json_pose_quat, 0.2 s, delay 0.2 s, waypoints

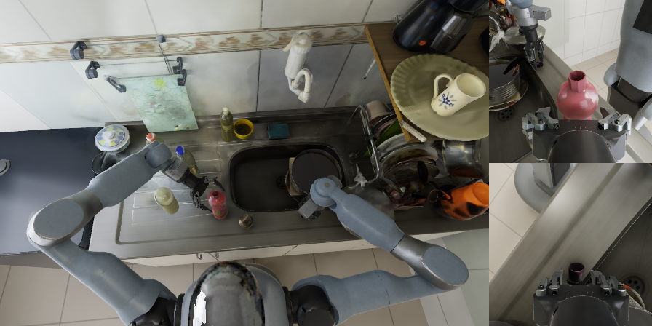R 322 -316 166, -1 1 -100, 78 62 0, 51. L 362 51 307, -41 -65 -64, -84 54 -1, 95. Camera 70 -37 1266, 43 -2 -90, -7 -100 -1
{"right": {"position": [0.322, -0.316, 0.166], "rotation": [0.007, -0.435, -0.900, -0.003], "gripper": 0.051}, "left": {"position": [0.362, 0.051, 0.307], "rotation": [0.371, 0.433, -0.795, 0.206], "gripper": 0.095}}

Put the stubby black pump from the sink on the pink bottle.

{"right": {"position": [0.323, -0.316, 0.164], "rotation": [0.006, -0.435, -0.900, -0.002]}, "left": {"position": [0.358, 0.048, 0.303], "rotation": [0.371, 0.435, -0.795, 0.206], "gripper": 0.096}}
